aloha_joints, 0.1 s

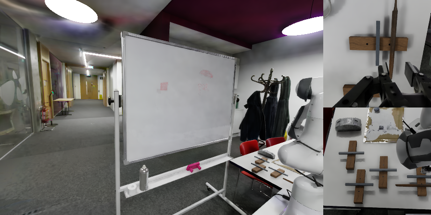R joints -60 -1 -19 -148 0 148 -79, 441 91 163, 2 3 -100, -100 1 -2, 33. Camera -859 -121 665, 49 86 -13, 87 -49 4
[-1.041, -0.023, -0.331, -2.577, 0.009, 2.579, -1.380, 0.37]

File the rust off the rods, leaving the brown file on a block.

[-1.035, -0.029, -0.331, -2.589, -0.033, 2.555, -1.323, 0.37]
